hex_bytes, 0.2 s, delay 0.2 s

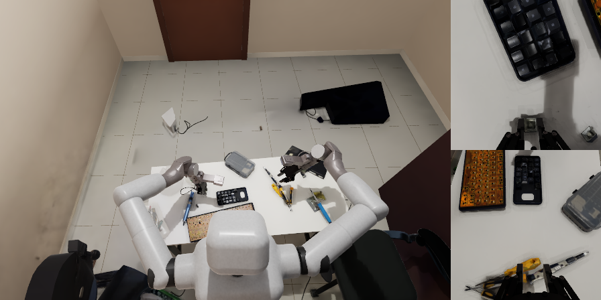R 257 1165 575, -61 79 -10, -16 1 99, 28. L -143 1274 553, 21 98 -5, -20 -1 -98, 16. Camera 1296, -2 84 54, 100 2 0

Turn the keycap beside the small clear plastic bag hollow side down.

80080080080080080098881C7FB8088036167F4DE0
